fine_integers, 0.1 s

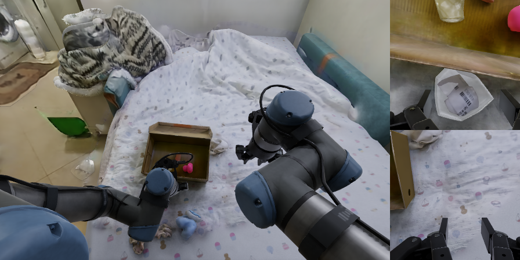R 418 -259 466, 26 -3 -97, -13 -99 0, 41. L 436 33 232, 38 0 -93, 7 -100 3, 79. Camera 67 -63 987, 69 -1 -72, -1 -100 0
41824,-25888,46615,30945,-2099,4071,4134,43563,3324,23217,30631,1160,5989,7877

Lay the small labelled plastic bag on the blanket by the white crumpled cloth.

41818,-25913,46617,30945,-2104,4069,4128,43744,3286,23037,30612,1182,6025,7855
